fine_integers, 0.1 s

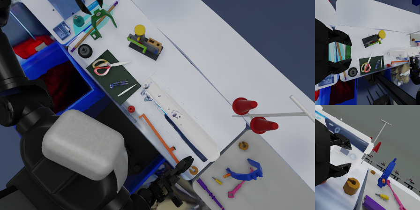R 239 -353 80, 100 -3 0, -1 -50 -86, 55. L 415 492 234, -7 -46 -88, -99 14 0, 53. Camera 263 -78 1104, 5 5 -100, 71 -70 0
23945,-35334,7973,-15745,9414,-16130,5502,41481,49211,23392,17946,-20686,4449,5313

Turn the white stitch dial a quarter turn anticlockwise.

24462,-35292,8073,-15736,9374,-16127,5448,41466,49217,23375,17929,-20684,4438,5219
